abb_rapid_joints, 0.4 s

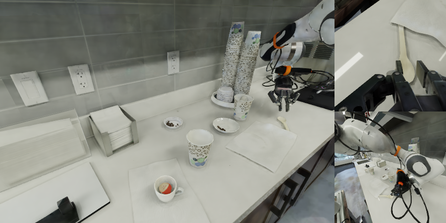R joints -27 51 -26 -75 23 74 1, 395 -336 59, -41 63 -66, 84 55 0, 26. Camera 231 544 447, 67 -56 -48, -66 -75 -3
MoveAbsJ [-27.4,51.0,-25.7,-75.0,23.4,73.5,1.1], vmax, fine, tool0;
g_MoveTo 26.5;

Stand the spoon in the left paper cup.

MoveAbsJ [-23.9,45.2,-26.3,-87.8,23.1,80.2,0.1], vmax, fine, tool0;
g_MoveTo 25.6;
